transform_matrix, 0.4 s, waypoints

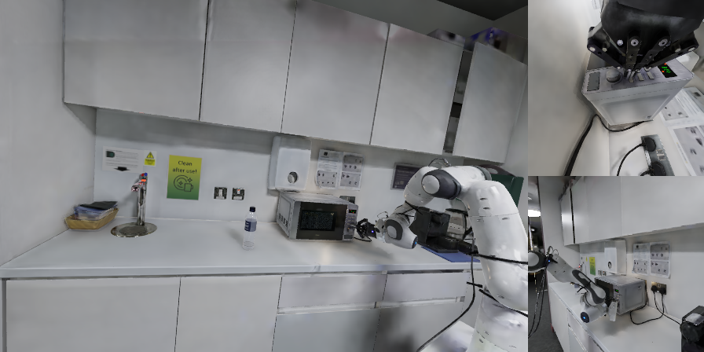R 692 -200 119, 99 6 -10, 11 -12 99, 0. Camera -122 973 498, 86 -50 -10, -49 -86 12
matrix: -0.051 0.106 0.993 0.692 0.991 -0.117 0.063 -0.200 0.123 0.987 -0.099 0.119; gripper: 0.000

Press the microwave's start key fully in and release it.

matrix: -0.045 0.105 0.993 0.669 0.992 -0.115 0.057 -0.193 0.120 0.988 -0.099 0.121; gripper: 0.040
